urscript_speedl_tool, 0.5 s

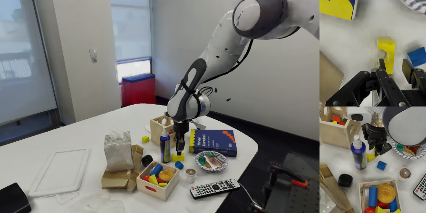R 78 552 819, -8 100 -1, 5 -1 -100, 33. Camera 610, -1 36 93, 100 3 0

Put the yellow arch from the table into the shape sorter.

speedl(in_tool([0.005, 0.008, 0.037, 0.00, 0.00, 0.01]), a=5)
rq_move(160)
